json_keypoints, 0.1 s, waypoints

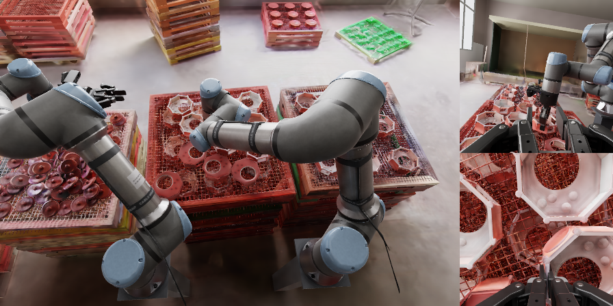R 524 57 49, 4 1 -100, -30 -95 -2, 5. L 580 392 272, 0 -100 1, -99 0 13, 34. Camera -123 26 954, 53 -3 -85, -6 -100 0
{"right": {"points": [519.3, 55.6, 168.6, 527.3, 68.8, 48.9, 519.9, 45.0, 48.4]}, "left": {"points": [579.7, 511.7, 270.9, 553.2, 391.7, 275.4, 606.3, 391.7, 268.2]}}

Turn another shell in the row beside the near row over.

{"right": {"points": [520.3, 55.7, 152.0, 527.2, 65.5, 32.2, 521.3, 46.4, 31.9]}, "left": {"points": [579.9, 511.5, 271.0, 553.6, 391.5, 275.5, 606.6, 391.6, 268.3]}}
